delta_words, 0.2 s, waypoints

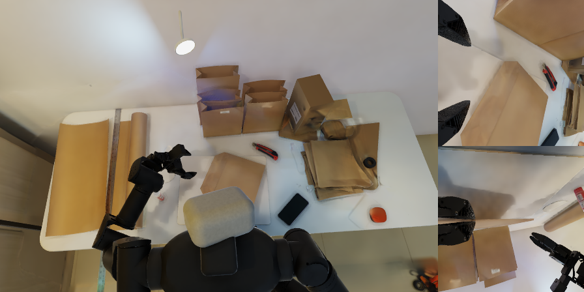R 68 1218 201, -37 28 88, 13 -93 35, 2. L -140 1205 416, 63 75 21, 32 0 -95, 92. Camera 1317, -2 92 39, 100 2 0

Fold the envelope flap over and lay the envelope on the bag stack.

R right 3 up 11 tipaway 5 tipright 1 close 2 L up 2 tipaway 0
